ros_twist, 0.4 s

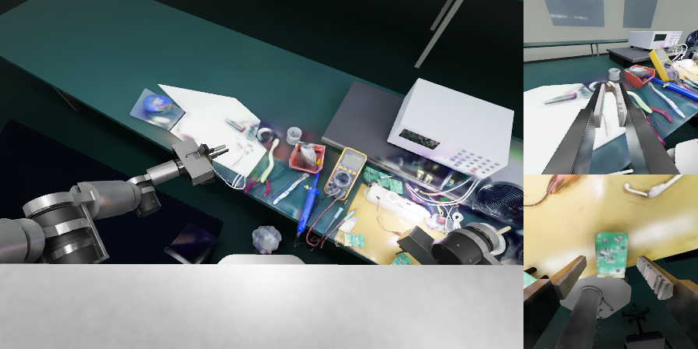R 211 -457 57, 0 0 -100, -74 -67 0, 55. L 557 130 158, 56 -80 -22, -82 -57 1, 12. Base. Camera 83 2 870, 47 0 -88, 0 -100 0

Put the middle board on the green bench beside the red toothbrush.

right_twist: {linear: {x: -0.005, y: 0.004, z: -0.047}, angular: {x: 0.00, y: 0.01, z: -0.02}}
right_gripper: {position: 0.060}
left_twist: {linear: {x: 0.000, y: 0.000, z: 0.000}, angular: {x: 0.00, y: 0.00, z: 0.00}}
left_gripper: {position: 0.011}
cmd_vel: {linear: {x: 0.000, y: 0.000}, angular: {z: 0.000}}
